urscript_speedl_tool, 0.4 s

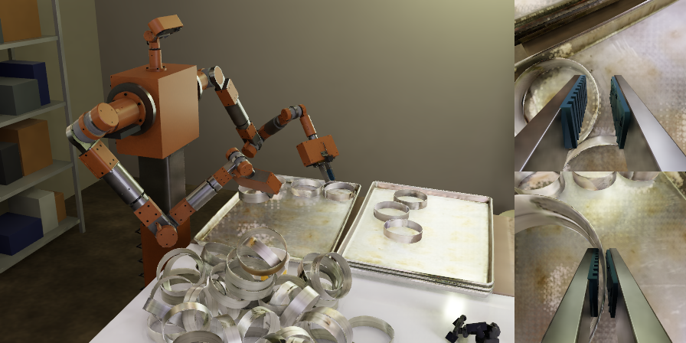R 42 759 1844, 42 70 58, 82 -1 -57, 6. L 279 761 2011, 37 82 -44, -77 0 -64, 19. Camera 853, 0 34 94, 100 0 0

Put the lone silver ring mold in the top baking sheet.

speedl(in_tool([-0.007, 0.049, -0.009, -0.09, 0.01, 0.07]), a=5) # right
rq_move(255) # right
speedl(in_tool([0.000, 0.000, 0.000, 0.00, 0.00, 0.00]), a=5) # left
rq_move(198) # left
